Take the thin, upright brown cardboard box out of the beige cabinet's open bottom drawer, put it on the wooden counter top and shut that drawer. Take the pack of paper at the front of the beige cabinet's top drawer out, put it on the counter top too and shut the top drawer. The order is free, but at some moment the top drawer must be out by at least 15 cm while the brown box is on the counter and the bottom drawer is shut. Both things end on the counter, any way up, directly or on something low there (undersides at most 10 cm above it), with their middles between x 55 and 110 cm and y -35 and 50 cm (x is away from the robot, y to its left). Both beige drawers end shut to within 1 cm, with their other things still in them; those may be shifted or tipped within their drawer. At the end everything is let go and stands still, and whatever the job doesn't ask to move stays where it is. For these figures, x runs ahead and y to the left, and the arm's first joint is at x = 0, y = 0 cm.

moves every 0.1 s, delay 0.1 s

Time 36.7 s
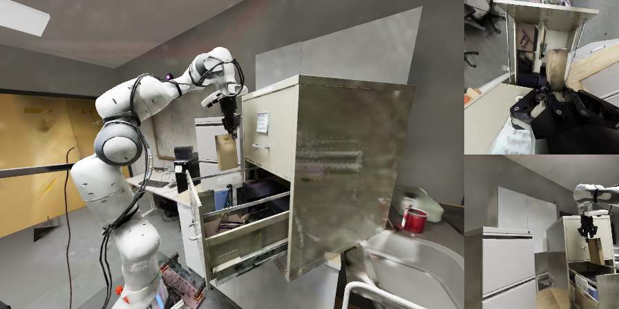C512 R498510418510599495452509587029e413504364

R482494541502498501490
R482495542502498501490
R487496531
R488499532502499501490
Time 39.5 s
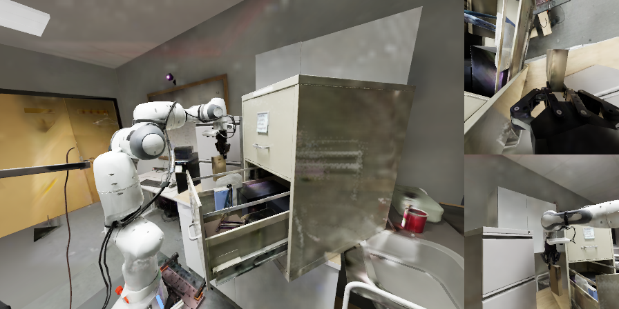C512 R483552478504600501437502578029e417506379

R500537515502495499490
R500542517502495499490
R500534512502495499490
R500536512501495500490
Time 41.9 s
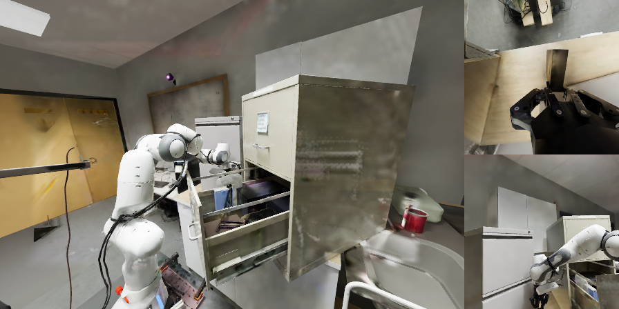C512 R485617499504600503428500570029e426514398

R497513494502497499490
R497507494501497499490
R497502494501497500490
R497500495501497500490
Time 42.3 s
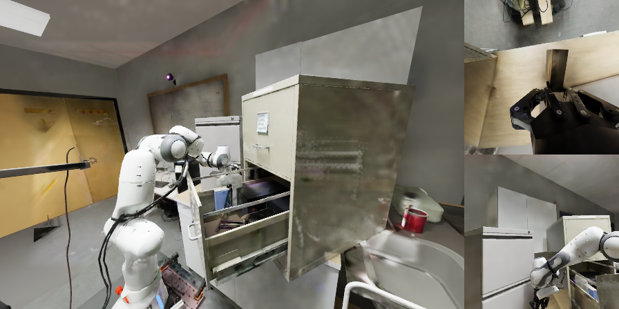C512 R485620499504600504428500570029e426514399

R497500495501497500533
R497500495501497500533
R497500494501497499533
R497500494501498500525
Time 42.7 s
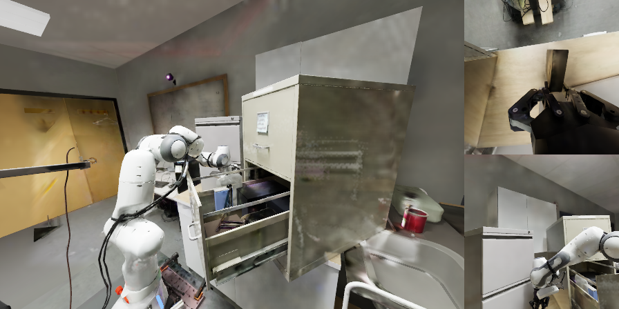C512 R485620499504600504427500568047e426514399

R497501494501499500515
R498501495501500500505
R499501497
hold
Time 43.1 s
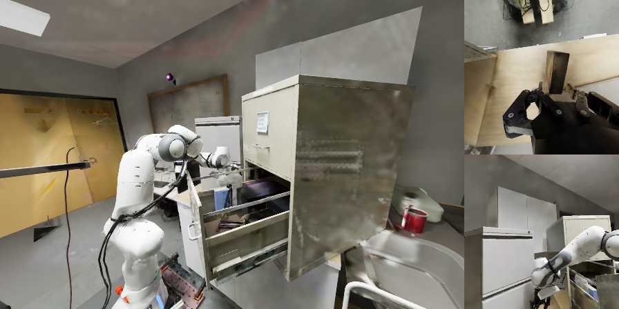C512 R484620498504600505426500568062e426513397

hold
hold
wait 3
R500482501
R500464501
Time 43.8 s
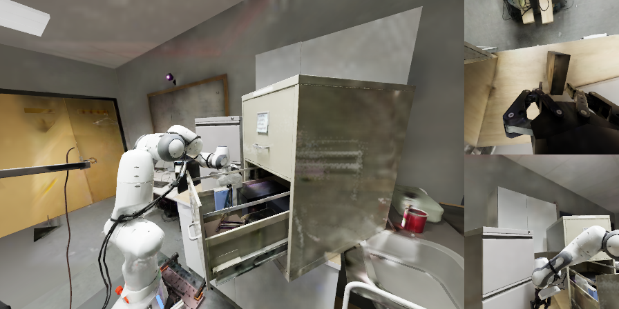C512 R484619498505600506427499568062e425512395

R495446495498499499500
R489435487497498499500
R479435476495496498500
R473440467493495496500
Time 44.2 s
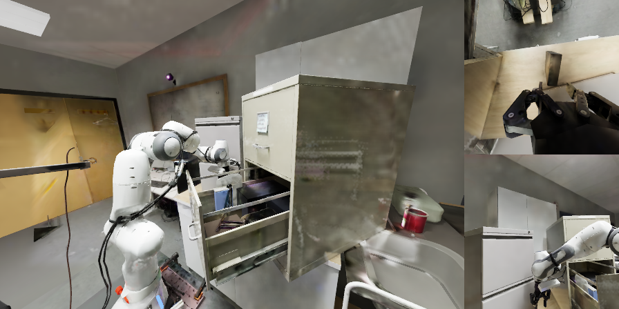C512 R481602495505600506425500566062e421509389

R468449459491494494500
R464457453491494493500
R474474463493496495500
R485487473495499496500
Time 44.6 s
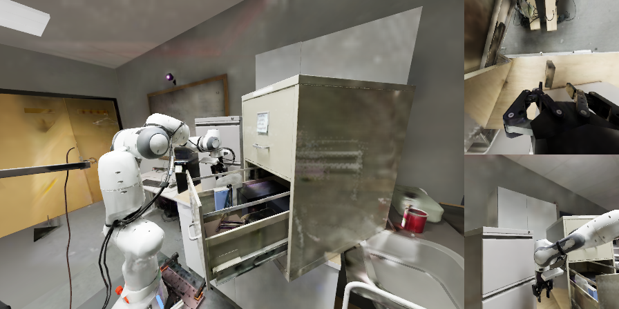C512 R471589486509600501421506560062e415506380

R496497483496501497500
R501502490496502498500
R502503494496502498500
R503501495497502498500
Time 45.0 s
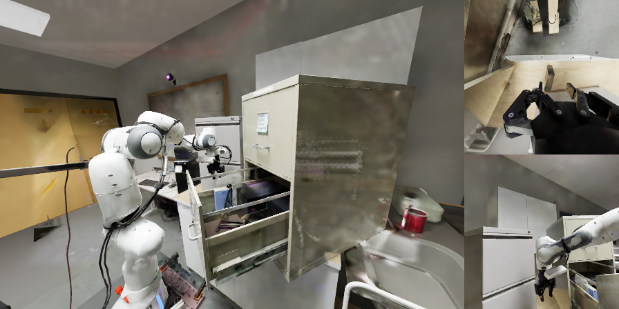C512 R470589483509600500420508560062e413505376

R502500497498502498500
hold
hold
hold
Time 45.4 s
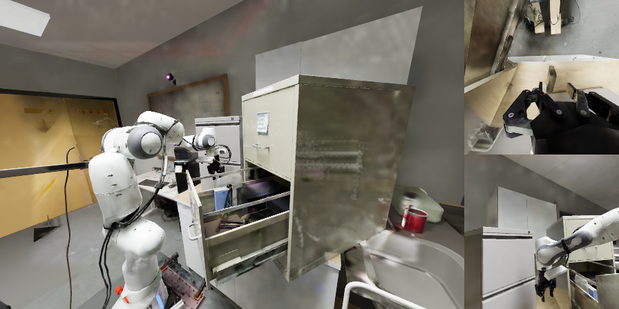C512 R471589482511599498422510561062e413505376

hold
hold
hold
hold
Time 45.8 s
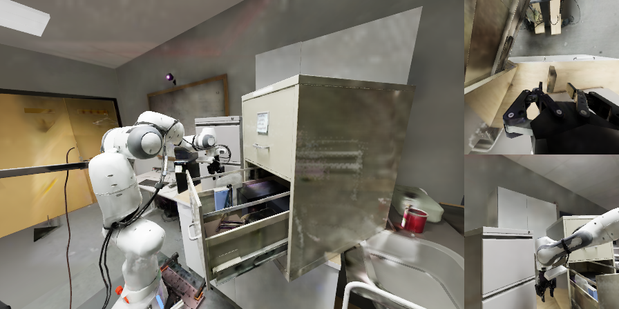C512 R471589482511599498422510561062e413505376

hold
R490494492498498499481
R480489483497496497481
R472484476496494496483
R467481468496494495490
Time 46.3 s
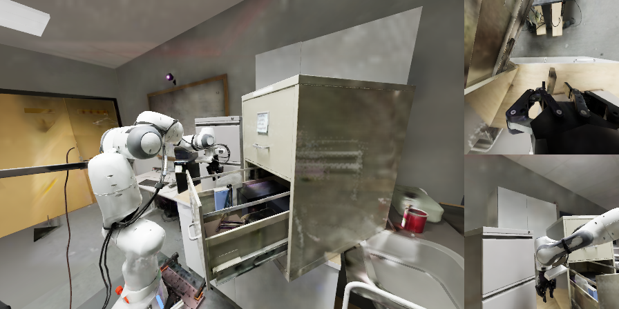C512 R468587480513599495420513559043e411504374

R465480461496494495500
R466482457496494495500
R475487465498496496500
R475489465498496496500
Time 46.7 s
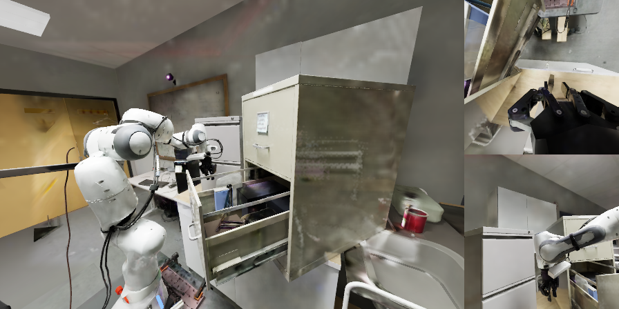C512 R458581471517598491418519553039e407504366

R475489463497495495500
R472488460496495494500
R476491468497495495500
R476490466498495495490
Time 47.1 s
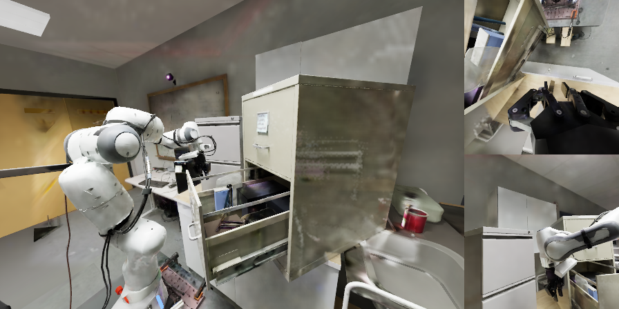C512 R451577461522597487416525548038e402504356

R476490464497495495490
R473488460497495495491
R478491467498495495500
R478490466498495495500
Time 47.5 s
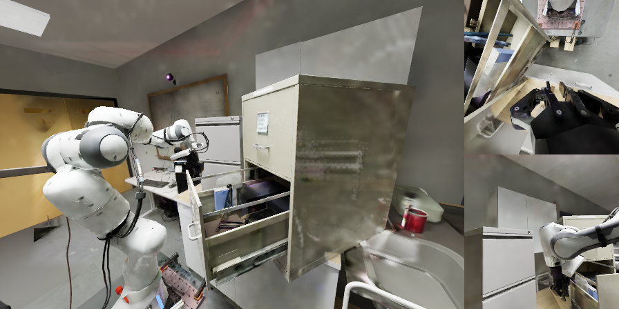C512 R444573452526595485415530544029e398506347

R478490463497494494500
R476488459496493494500
R481491467498494495500
R482491466498493495493
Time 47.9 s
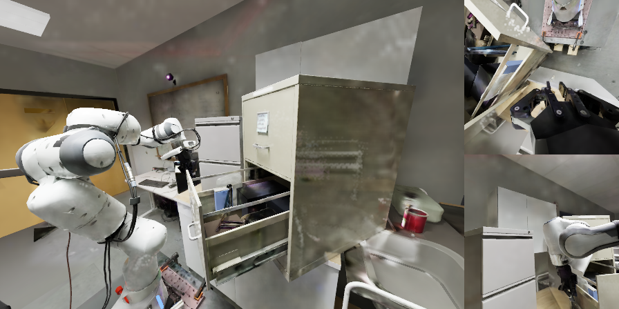C512 R437568443531593482415536539028e395509338

R483490462497493495493
R481489458496492494495
R485492467497493495500
R488492464498492495493
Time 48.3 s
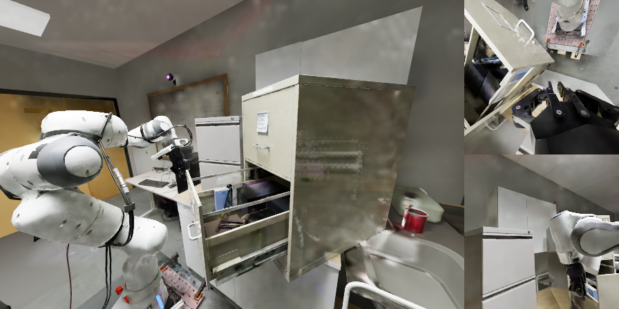C512 R432565434535592481415540535021e393512330

R490491461497492495493
R491490455496491495493
R492492465497492496500
R497492464498492496493
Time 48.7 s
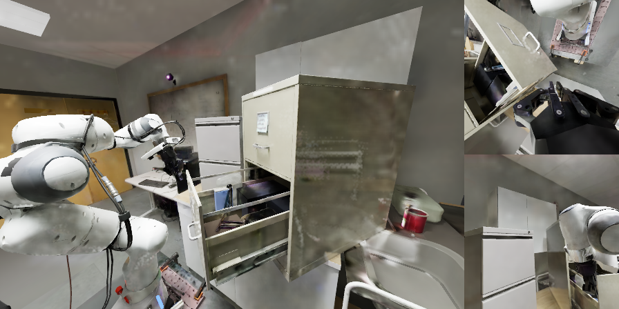C512 R429561423540590479415544529014e391517321

R502492461497492495493
R505491456496491495493
R504494465497492496500
R511495467497492496493
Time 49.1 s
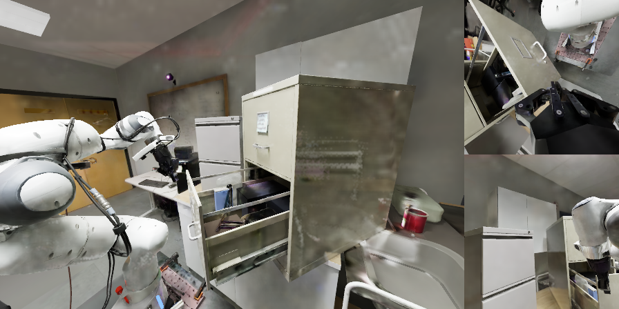C512 R430557411544587479416548523007e391523313

R520495467497491496493
R527494466496490496492
R531496476496490496500
R533499486497490496500
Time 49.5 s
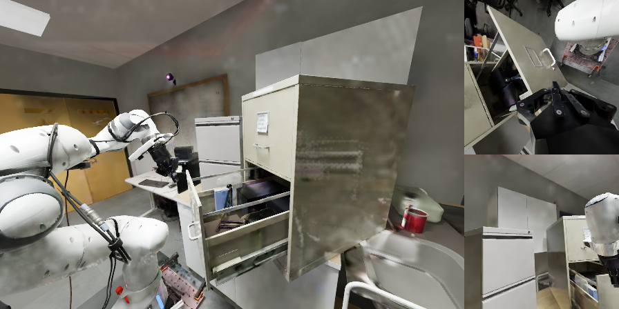C512 R438553401550584479417553516000e392529306

R527502496497492497500
R521504504498494498500
R517505510499495499500
R516504512500495499500
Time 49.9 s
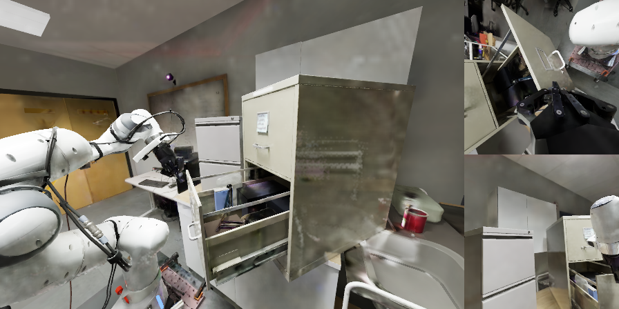C512 R444553400551583478417555513000e393531304

R516504513500495499500
R516503513499496500500
R520503515499495499500
R527502518499495498500
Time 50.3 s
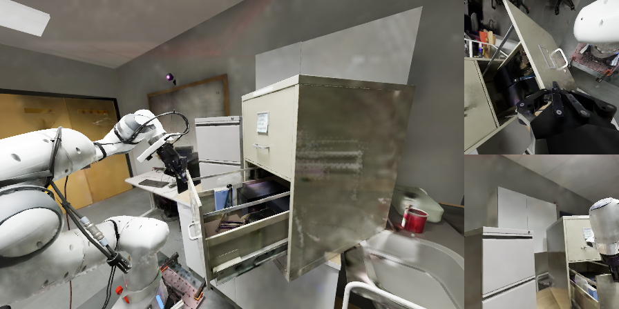C512 R446553400551583479417554512000e394530304

R540502523498494497500
R550502528498493496500
R559502531498493495500
R563502533497492494500
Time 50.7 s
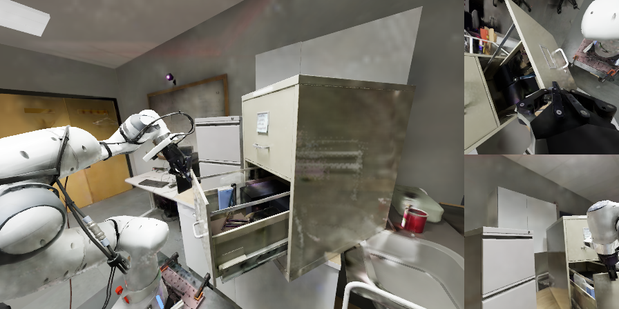C512 R454553403553582480417555509000e395528306

R559502532497493494500
R558502531498493495500
R557502531498493495500
R555501530498494496500
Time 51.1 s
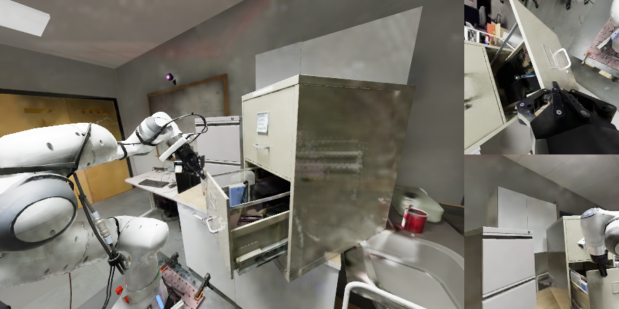C512 R468554409557580481420559505000e398524311

R557500531498494495500
R559500531498494495500
R558500531498494496500
R560500532499494496500
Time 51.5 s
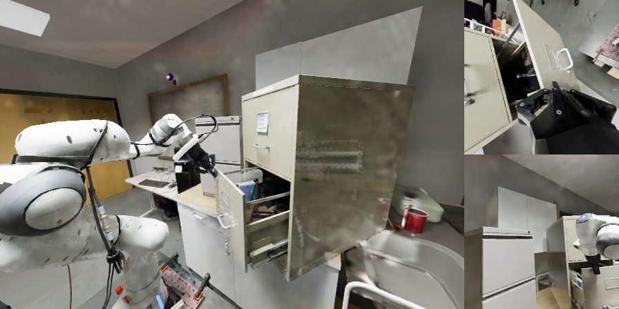C512 R482554415561577481422562502000e400519317

R560499532499494496500
R559499532499494495500
R560499532498494495500
R561499532498494495500
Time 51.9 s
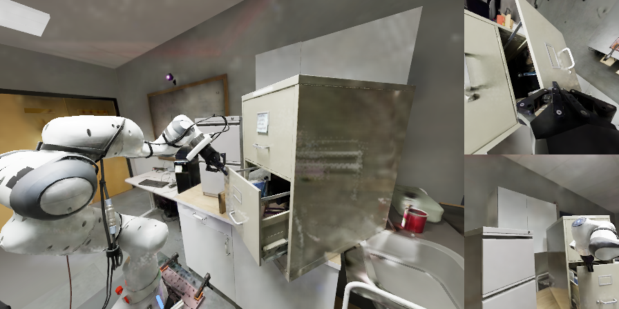C512 R494554419563575483424565500000e402515323

R559499532499495495500
R560499532499495495500
R558499532499495495500
R553499529499494495500
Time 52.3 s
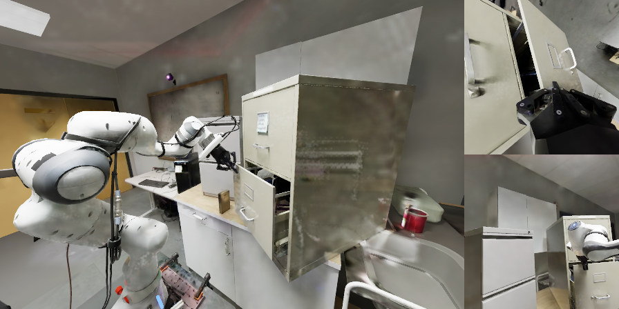C512 R508554425567573483426568499000e405510331

R548499527499494495500
R542499525499495496500
R533499521499495497500
R529499519499496498500
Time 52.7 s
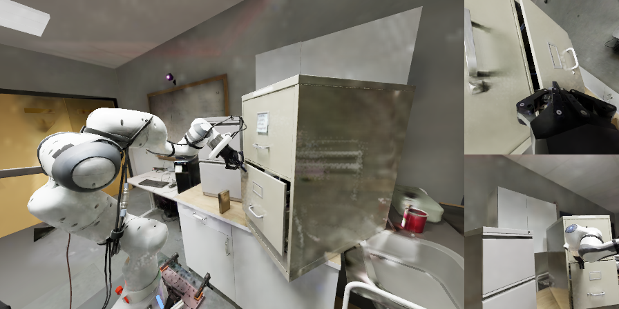C512 R516554429569571483428569498000e407508337

R527499518499495498500
R525498517499495498500
R522498516500495498500
R522498516500495498500
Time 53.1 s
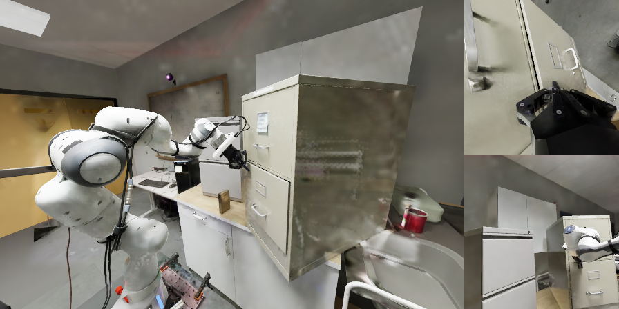C512 R519554430569571483428569497000e409507340

R522499516500495498500
R523499517500495498500
R524499517500496498500
R522499516500496498500
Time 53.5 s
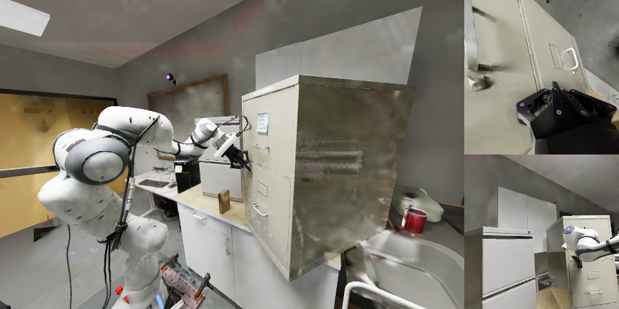C512 R521554431569571483428569497000e409507341

R521498516500495498500
R521498516500495498500
R521498516500495498500
R521498516500496498500
R521498516500496498500
R521498516500496498500
R521498516500496498500
R510499508500498499500
R500499500500500500500
R497496496501494501500
R494494491502488503500
R490489485503480504537
R485488481505474505537
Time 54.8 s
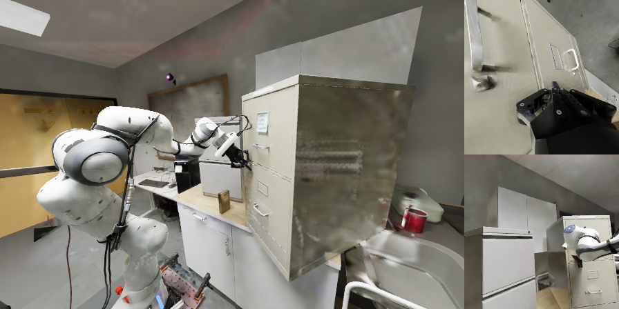C512 R521552428569572488428568491007e408509335

R478474472507474505535
R474461467508475504525
R472448466508478503515
R473442467507480502506
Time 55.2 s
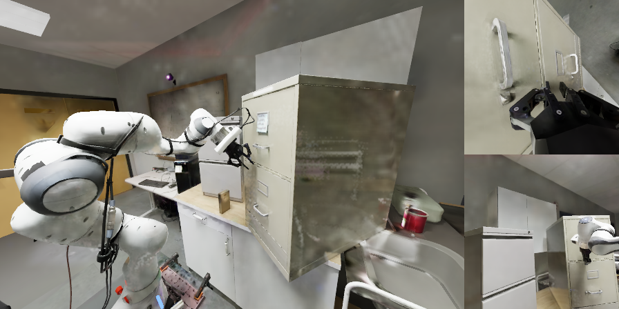C512 R517539418567574506428567481037e405516321

R479439469506483502500
R485436472505485501500
R500438478505486501500
R513442483504486501500
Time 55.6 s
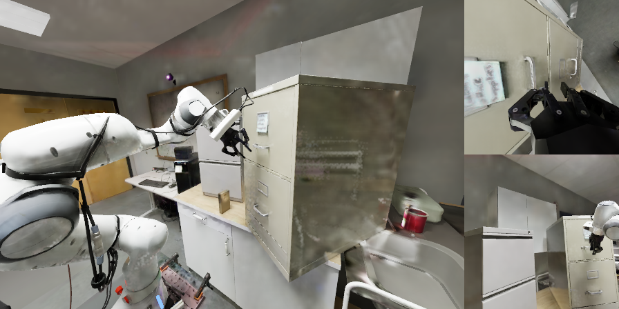C512 R516521407566573518431568477037e404523311

R522468495503489501500
R523491506501491501500
R518504513500494501500
R514508517500495500500
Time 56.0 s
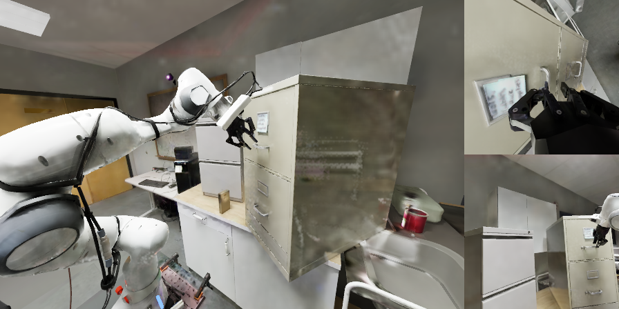C512 R522519404563574523430567475037e407524310

R512505516500496498500
R509501514500496498500
R508501512500496497489
R507500511500496497489
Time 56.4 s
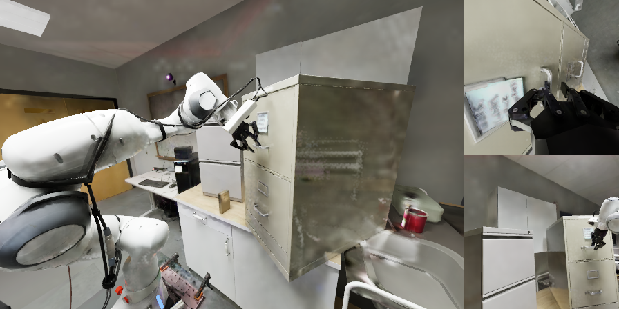C512 R525521406563575523430567474031e409522311

R506501510500496497491
R503504509500496499500
R504505510500496499500
R505505510500496498500
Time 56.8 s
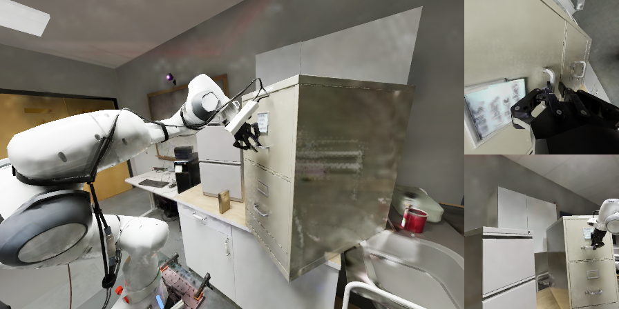C512 R527522407563574523430567474026e409522312

R504505510500496498500
R503503509500496498500
R501501509500496498500
R500499508500496498474
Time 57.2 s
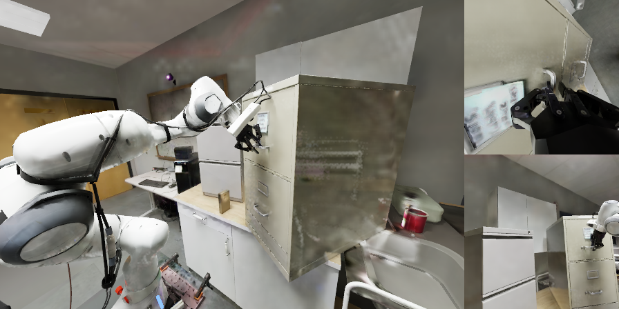C512 R528524407562575523430567474026e410522312

R499498508500496498474
R498499508500496498476
R494503506499497500486
R494503506499497500488
